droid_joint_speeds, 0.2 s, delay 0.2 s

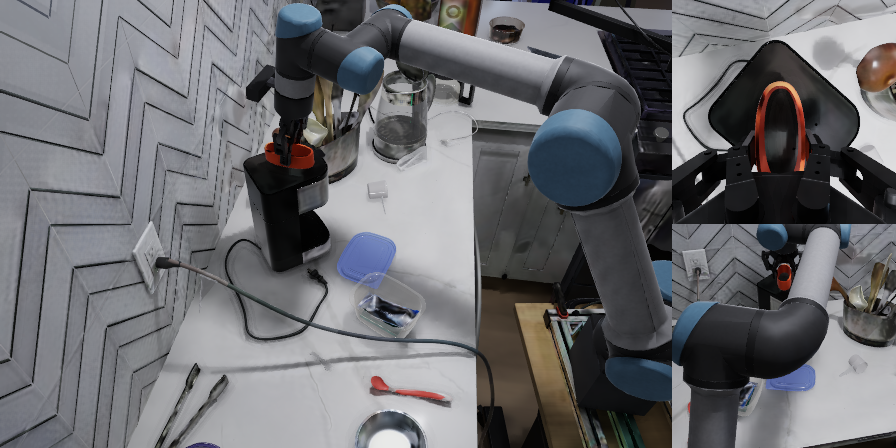R joints -203 -57 56 -96 -88 -13, 746 -167 302, 13 -2 -99, -18 -98 0, 43. Camera 500 686 976, 12 -69 -71, -99 -17 -1

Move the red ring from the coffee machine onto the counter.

[-0.13, -0.14, 0.02, 0.13, 0.00, 0.03, 0.97]
